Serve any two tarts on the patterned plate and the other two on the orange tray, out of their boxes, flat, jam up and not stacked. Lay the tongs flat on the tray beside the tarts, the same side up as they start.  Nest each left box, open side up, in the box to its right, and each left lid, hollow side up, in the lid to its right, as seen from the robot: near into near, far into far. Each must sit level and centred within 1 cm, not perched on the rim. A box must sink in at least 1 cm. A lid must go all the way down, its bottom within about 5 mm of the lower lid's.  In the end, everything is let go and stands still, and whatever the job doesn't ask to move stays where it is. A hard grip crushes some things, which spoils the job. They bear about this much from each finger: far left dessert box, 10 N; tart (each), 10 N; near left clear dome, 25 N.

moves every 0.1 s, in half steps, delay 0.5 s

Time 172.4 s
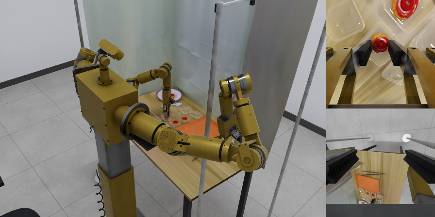C535 R582743517521596518422528443092e587693455 L511821687501600500476501403034e453759693

L503482500e505484516
L501494506
hold
hold
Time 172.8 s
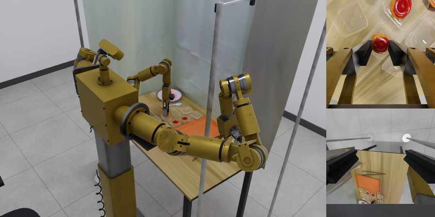C535 R582743517521596518422528443092e587693455 L510813687500600501476501403034e455755694

L499494519
L497490538
L499490573500492500500
L500490602500484500500
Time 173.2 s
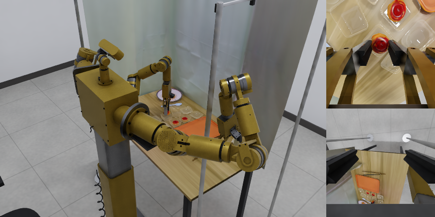C535 R582743517521596518422528443092e587693455 L511810686500600500476500403034e456753696

L499494620500478500500
L496500628500476500500
L493502631500474500500
L496502628500474500500
L494502627502474501500
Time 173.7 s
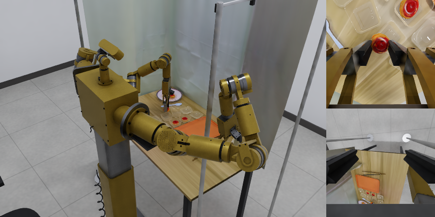C535 R582743517521596518422528443092e587693455 L510808697500600500479500402033e455751701

L492500630502474501500
L494502624500476500500
L494506620500476500500
L495532578502484501500e513462499
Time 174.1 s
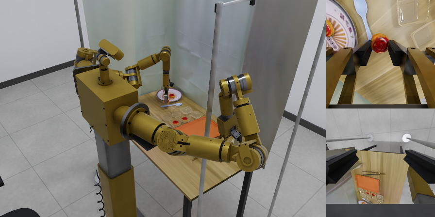C535 R582743517521596518422528443092e587693455 L510809723500600500495500400033e452745713

L496556532500492500500
L499552502
L496536499
L497516500
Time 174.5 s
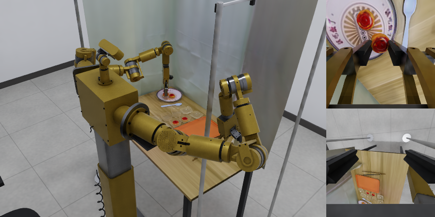C535 R582743517521596518422528443092e587693455 L509811749500600500513500401033e451736721

L498504499
hold
hold
L500500500500500500514
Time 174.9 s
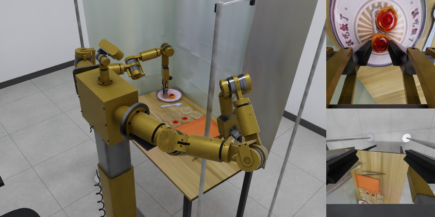C535 R582743517521596518422528443092e587693455 L509819758501600501519501402033e452733721

L500500500500500500513
L500500500500500500509
hold
hold
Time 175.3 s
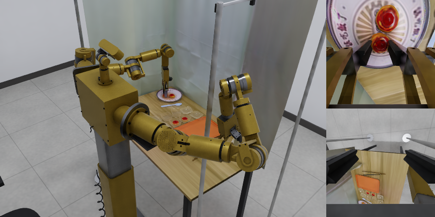C535 R582743517521596518422528443092e587693455 L509820758501600501519501402033e452733721

hold
L500482500
L501464498
L514440478500502500495
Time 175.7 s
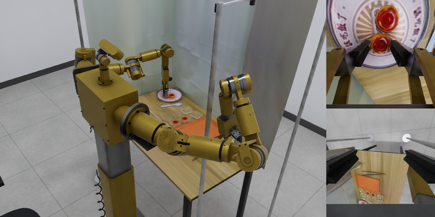C535 R582743517521596518422528443092e587693455 L509820758501600501519501402045e452733721

L525422456500506497495
L539450422501512496495
L547488398502516497495
L548502384501518498495
L549500385501518498495
L551496386501516498495e534506426
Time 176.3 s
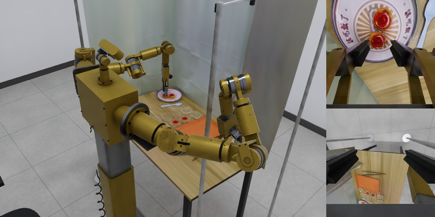C535 R582743517521596518422528443092e587693455 L509811754500600500518500402042e453731720

L553494383500516497495e535498422
L554496376498518496495
L550494381500518497495
L549494385501516498495
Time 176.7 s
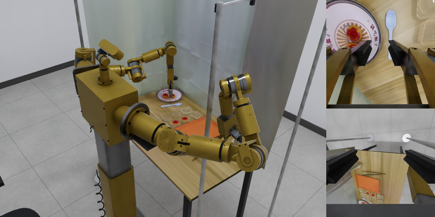C535 R582743517521596518422528443092e587693455 L519806734503600501507501400036e457734712

L549494385501516498500
L544510396501516498500
L536524410501514498500
L518536449500508500500
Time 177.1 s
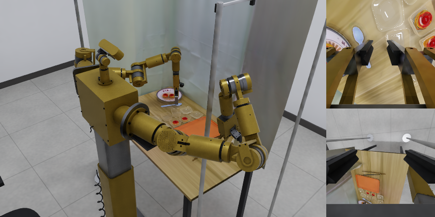C535 R582743517521596518422528443092e587693455 L529806710504600501496501400029e463733697

L503536482
L497524498
L497510500
hold
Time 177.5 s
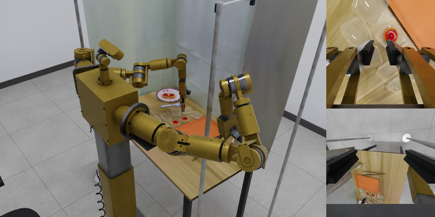C535 R582743517521596518422528443092e587693455 L540808688506600501485502401025e468726683

hold
hold
hold
L504510501501498498500
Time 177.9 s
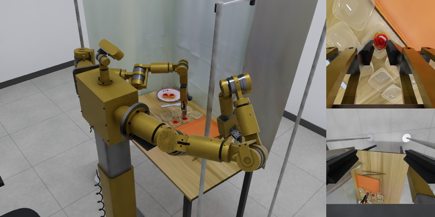C535 R582743517521596518422528443092e587693455 L541814683506600500482501402026e468726677

L509520501501494496500
L503524500500496497510
L497526498499500502510e499504494
L497518498502524501507e501492491
L497508500504546501500
L503506510500480500500e502496494
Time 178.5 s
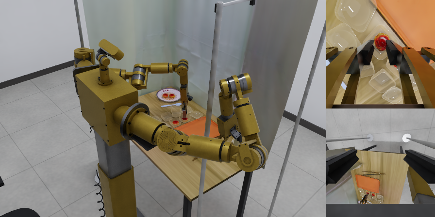C535 R582743517521596518422528443092e587693455 L542814683507600501483502401025e468726677

L501508506493410500500
L502502494498492499500
L500498493504586501500
L498502499502510501500e501494496
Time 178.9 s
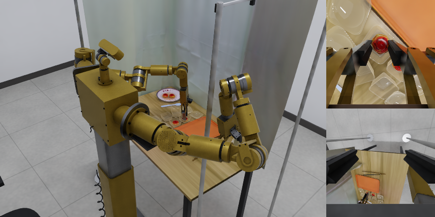C535 R582743517521596518422528443092e587693455 L542818683508600501471503404034e468729678

L499506509497414500500
L500506500500492500500
L499500494504584501500
L500502500500508500500
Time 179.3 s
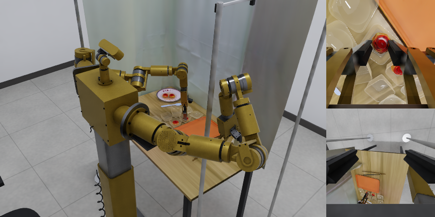C535 R582743517521596518422528443092e587693455 L542819683508600500478502402034e468729677

L499508504496416499500
L499504502500490500500
L499500494504584501500
L500504500500510500500
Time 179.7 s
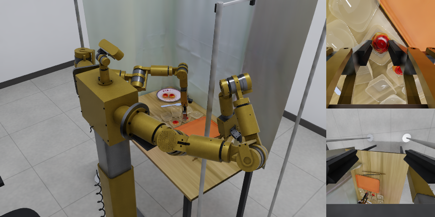C535 R582743517521596518422528443092e587693455 L542820684508600501479503402034e468729677

L501508506494416501500
L499504502497468500500
L498500496502538501500
L501502496502528501500
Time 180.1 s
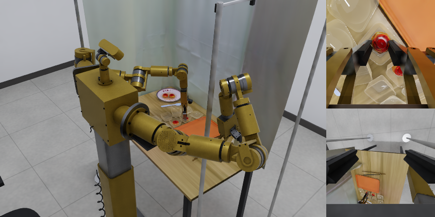C535 R582743517521596518422528443092e587693455 L542820683508600501479503402034e468729677

L500500500
hold
hold
hold
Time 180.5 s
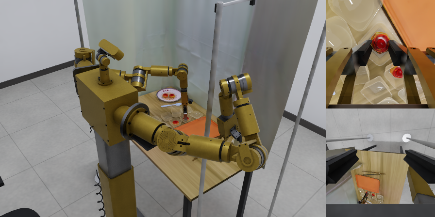C535 R582743517521596518422528443092e587693455 L543821684508600501491501400034e468728677

hold
L499500502502516501500
L499498502502532501500
L499502502499474502500
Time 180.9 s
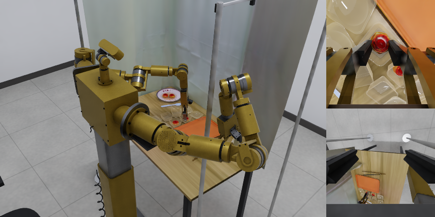C535 R582743517521596518422528443092e587693455 L543821683508600501484502401034e468728677

L500504500494410501500
L499504502499468502500
L496504505503540502500
L498504503502526501500
hold
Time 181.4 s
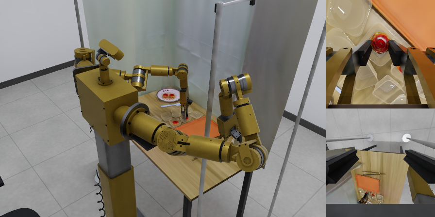C535 R582743517521596518422528443092e587693455 L542821684508600501479502402034e468728677

hold
hold
L498502499500500500495
L498502499500500500495
